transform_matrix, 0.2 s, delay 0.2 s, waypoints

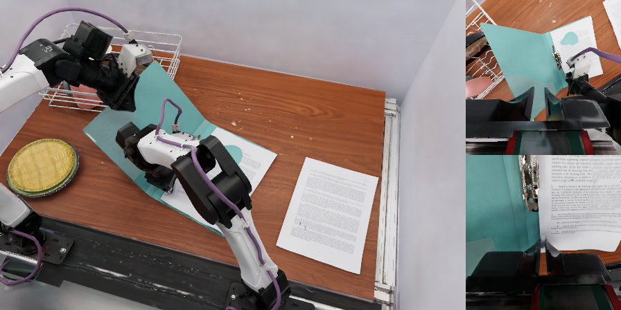R 237 25 29, 39 -12 -92, -25 -97 2, 8. L 332 136 230, 51 -36 -78, -59 -81 0, 22. Camera -241 -282 945, 56 15 -82, 26 -97 0
right matrix: 0.887 -0.253 0.386 0.237 -0.225 -0.967 -0.117 0.025 0.403 0.017 -0.915 0.029; gripper: 0.008
left matrix: 0.631 -0.589 0.505 0.332 -0.462 -0.808 -0.365 0.136 0.623 -0.003 -0.782 0.230; gripper: 0.022

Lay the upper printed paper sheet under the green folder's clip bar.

right matrix: 0.889 -0.258 0.379 0.237 -0.231 -0.966 -0.117 0.027 0.396 0.017 -0.918 0.030; gripper: 0.020
left matrix: 0.638 -0.583 0.503 0.331 -0.460 -0.812 -0.358 0.135 0.617 -0.003 -0.787 0.230; gripper: 0.023
